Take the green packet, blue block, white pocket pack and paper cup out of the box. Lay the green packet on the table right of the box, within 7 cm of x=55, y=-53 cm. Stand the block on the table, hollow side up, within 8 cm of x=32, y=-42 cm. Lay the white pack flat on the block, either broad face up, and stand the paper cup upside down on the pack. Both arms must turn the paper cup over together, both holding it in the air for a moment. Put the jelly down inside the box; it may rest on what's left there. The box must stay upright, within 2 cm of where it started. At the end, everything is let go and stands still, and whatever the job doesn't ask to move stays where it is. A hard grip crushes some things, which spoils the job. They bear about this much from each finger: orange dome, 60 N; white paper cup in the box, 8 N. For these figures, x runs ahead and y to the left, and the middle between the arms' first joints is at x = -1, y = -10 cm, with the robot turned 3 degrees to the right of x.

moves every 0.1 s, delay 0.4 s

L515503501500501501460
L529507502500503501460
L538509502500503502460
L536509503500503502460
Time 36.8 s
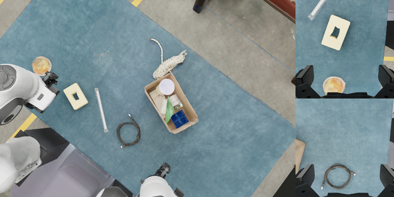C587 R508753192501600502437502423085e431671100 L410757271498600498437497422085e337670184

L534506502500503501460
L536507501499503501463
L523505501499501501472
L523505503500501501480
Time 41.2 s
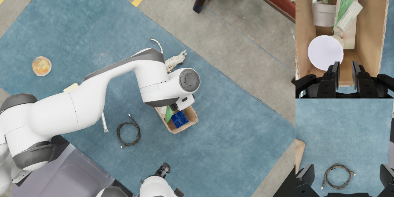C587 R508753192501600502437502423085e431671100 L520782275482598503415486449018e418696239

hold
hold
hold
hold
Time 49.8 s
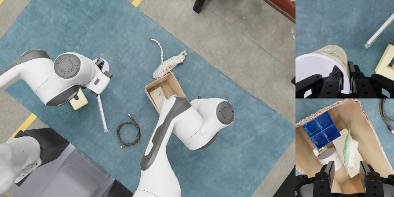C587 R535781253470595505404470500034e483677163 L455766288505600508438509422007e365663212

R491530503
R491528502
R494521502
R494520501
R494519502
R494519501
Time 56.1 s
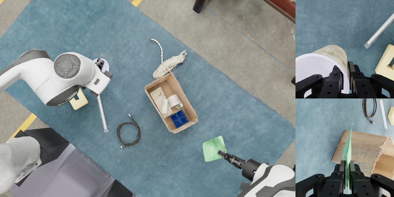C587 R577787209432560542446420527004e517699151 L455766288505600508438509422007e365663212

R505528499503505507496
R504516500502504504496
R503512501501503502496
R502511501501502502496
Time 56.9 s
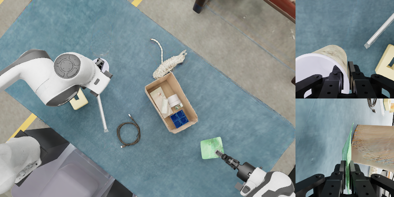C587 R579807207430547553462412528004e526714148 L455766288505600508438509422007e365663212

R501506502
R501508502
R501508501
R501505501
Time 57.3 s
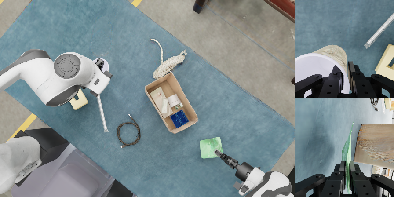C587 R579812207429546554464411528004e528718148 L455766288505600508438509422007e365663212

R501502501501500500522
R501499501501500500522
R501499500501500500520
R501499500500500500511
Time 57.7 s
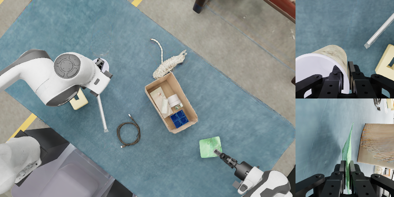C587 R579815207429546554464411528004e529720148 L455766288505600508438509422007e365663212

hold
hold
hold
hold
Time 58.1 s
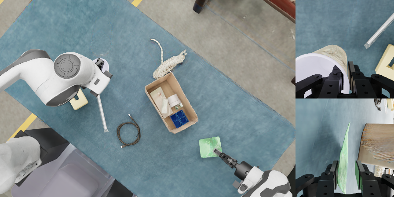C587 R579815207429545554464411528024e529720148 L455766288505600508438509422007e365663212

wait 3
R509495493
R518490486
R519479486497502497500
R513473491493502494500
R496467506488503490500
R486467515486504489500
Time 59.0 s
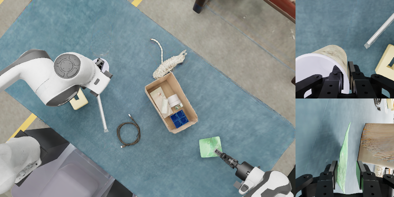C587 R583813205429546554464411528025e528718148 L455766288505600508438509422007e365663212

R480472516486504488500
R482473512486504488500
R484473512486505488500
R482472513487505488500
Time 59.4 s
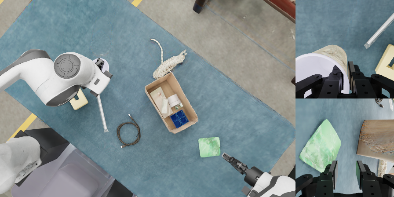C587 R584800205438561549456421542025e522707149 L455766288505600508438509422007e365663212

R480477516487505488500
R479480517486505489500
R477484518486504489513
R477486519486504488513
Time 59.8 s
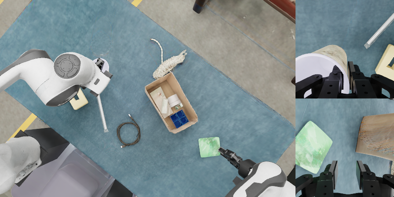C587 R578788211452579538447439560025e505687153 L455766288505600508438509422007e365663212

R486493511492503493511
R485496511492503493500
R484498513490504492500
R481496517491502492500
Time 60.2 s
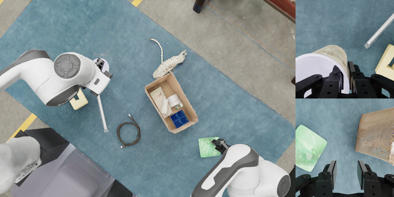C587 R570781219466590525444459572033e493678154 L455766288505600508438509422007e365663212

R476497520492502493500
R483503513491504492500
R481503516491503492500
R474502524492503492500
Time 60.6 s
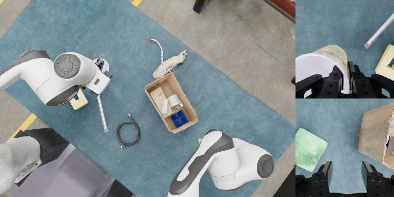C587 R563779226477596514443475579039e485674155 L455766288505600508438509422007e365663212

R479502519491503492500
R480503517491503492500
R477504521491503493500
R481503519491503493500
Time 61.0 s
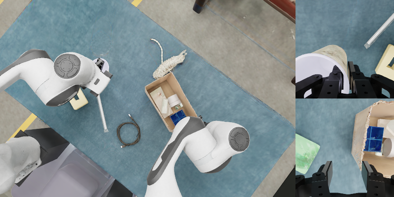C587 R555779234487599502445491583039e479673158 L455766288505600508438509422007e365663212

R484502517492502494500
R487501513495502495500
R491501508496502497500
R493501506496501497500
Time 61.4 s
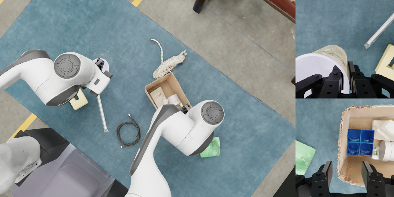C587 R545780243499599488449510585039e476674163 L455766288505600508438509422007e365663212

R492501507496501497500e489505513
R493501507497501497500e485505514
R494501505
R497501504498501499500
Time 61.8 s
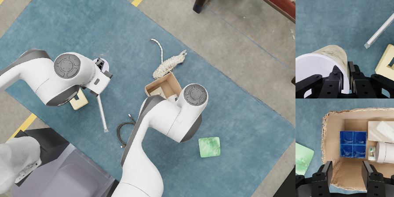C587 R540781248504598481451519585039e473676167 L455766288505600508438509422007e365663212

R497501503
R494500505498501499500
R495500503e487504509
hold
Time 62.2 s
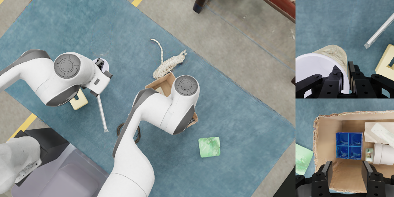C587 R538781250507597477453523585039e470677171 L455766288505600508438509422007e365663212

hold
hold
hold
hold
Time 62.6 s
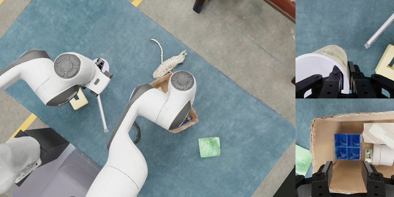C587 R536781252508597475454526585039e466679175 L455766288505600508438509422007e365663212

hold
hold
hold
hold
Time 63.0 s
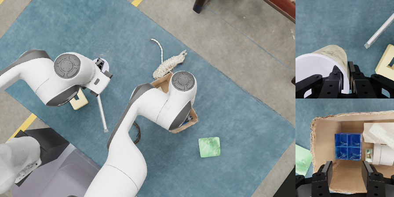C587 R536781252508597475454526585039e465679175 L455766288505600508438509422007e365663212

R501514493497499496500
R501527487494498493500
R501525490495499493500
R502524494498500496500
R505523493499500498500
R506526490e486512515
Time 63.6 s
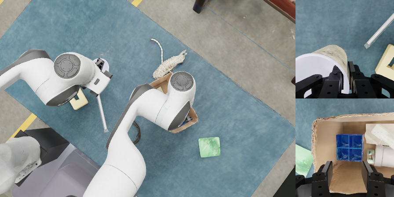C587 R536784250510596473454529584039e464679176 L455766288505600508438509422007e365663212

R504531494e483517520
R502530498
R503522497
R505513498
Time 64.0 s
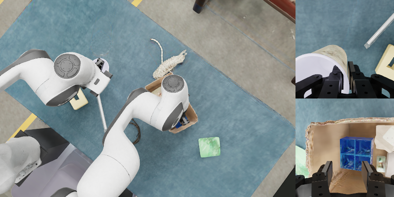C587 R537797244516593468455536582039e459683182 L455766288505600508438509422007e365663212

R501506502e487510510
R498509502e483514513
R500511501
R500508501
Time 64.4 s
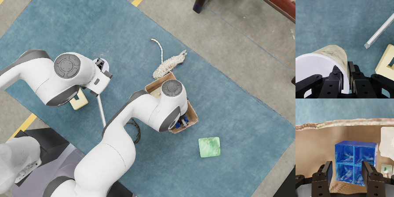C587 R538805243517593468455536582039e455689188 L455766288505600508438509422007e365663212

R503506499
R502506500e488511508
R500505501e484514510
R499505503
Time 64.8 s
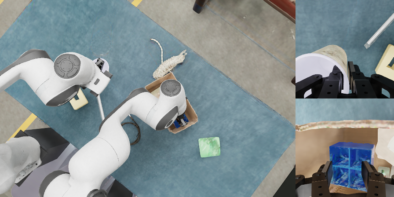C587 R538808244517593468455536582039e451692191 L455766288505600508438509422007e365663212

R498503505
R498502505
R498502506e490511507
R499504502500500500517e488512507
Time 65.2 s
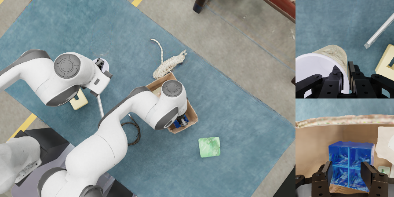C587 R538809244516594469455535582039e449695193 L455766288505600508438509422007e365663212

R502505497501500500517
R501506497504500501514
R501504499506500503505
R499504502507500504500
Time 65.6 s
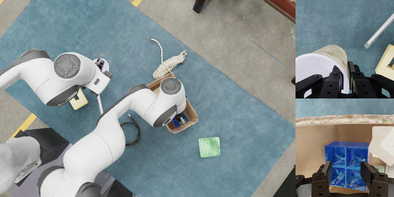C587 R537809246516594469455535582041e447696194 L455766288505600508438509422007e365663212

R499505502507500504500e503497498
R499503504507500504500e503497498
R497501506507500504500
R496500506505499503500
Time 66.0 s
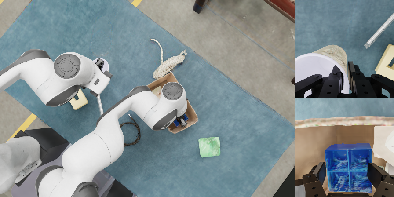C587 R537810246513596476454528584056e446696193 L455766288505600508438509422007e365663212

R498501503503499502500
R499504502501500501507
R498505505501500500507
R500505503499500499512
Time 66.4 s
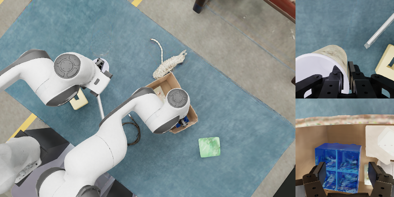C587 R536811248509598484453518586056e447694192 L455766288505600508438509422007e365663212

R501505501496500498507
R502506498494500497505
R502506497493500496500
R501505497496501497500
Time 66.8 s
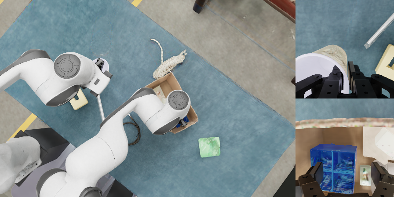C587 R535811249508599486453516587064e448694192 L455766288505600508438509422007e365663212

R501503498
R502501499
hold
R500502499
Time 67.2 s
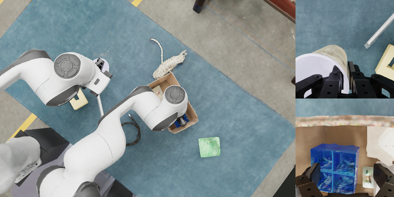C587 R535813248511597479453523585070e446697194 L455766288505600508438509422007e365663212

R500503499
R500502500
hold
hold
